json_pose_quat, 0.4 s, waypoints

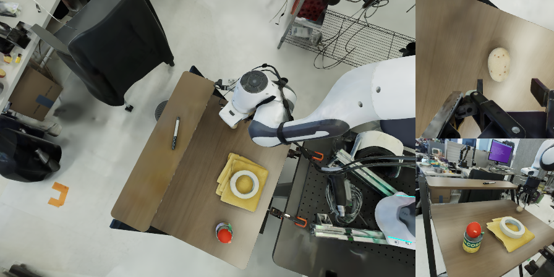R 641 -136 81, 2 -1 -100, -94 -33 -1, 70. Camera 643 166 949, 9 -21 -97, -92 -38 0
{"arm": {"position": [0.641, -0.136, 0.081], "rotation": [0.000, 0.815, -0.579, 0.012], "gripper": 0.070}}

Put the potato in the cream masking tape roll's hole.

{"arm": {"position": [0.650, -0.143, 0.067], "rotation": [0.000, 0.832, -0.554, -0.002], "gripper": 0.069}}
